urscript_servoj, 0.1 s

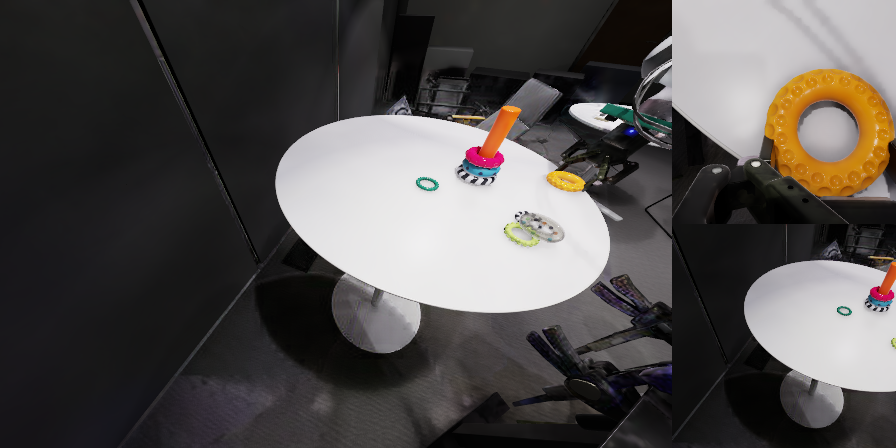R joints -29 54 -16 -86 44 115 33, 525 -344 7, 9 50 -86, 98 -19 0, 79. Camera 348 501 364, 62 -30 -73, -43 -90 1
servoj([-0.5079, 0.9450, -0.2785, -1.5056, 0.7604, 2.0035, 0.5755])
rq_move(28)

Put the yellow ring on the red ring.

servoj([-0.5043, 0.9280, -0.2828, -1.5156, 0.7569, 1.9960, 0.5794])
rq_move(94)
